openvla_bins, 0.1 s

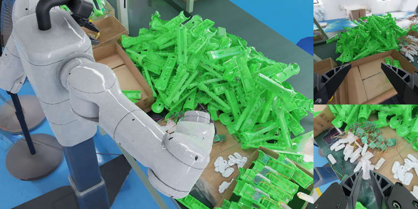R 115 156 1291, 1 30 95, 99 16 -6, 18. L -261 -297 1550, 81 31 50, 14 73 -67, 90. Camera 1141, 0 -70 -71

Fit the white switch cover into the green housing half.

125 119 127 131 115 124 39 128 128 128 128 128 128 255
